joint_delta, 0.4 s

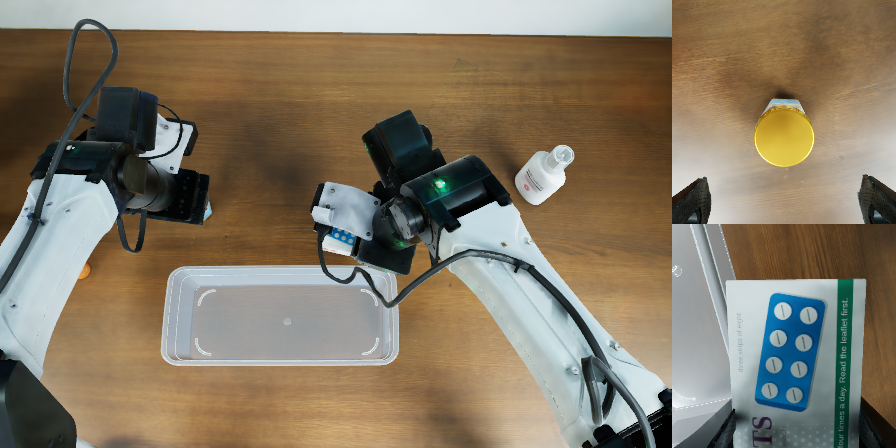R joints 27 105 88 -62 -14 -49, 332 -39 135, 6 30 -95, 98 -22 -1, 49. L joints -3 105 81 -51 1 6, 399 232 100, 24 -4 -97, -13 -99 0, 73. Camera 152 -1 790, 29 1 -96, 2 -100 0

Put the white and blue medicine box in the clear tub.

R569413441480488477496 L500500500500500500501
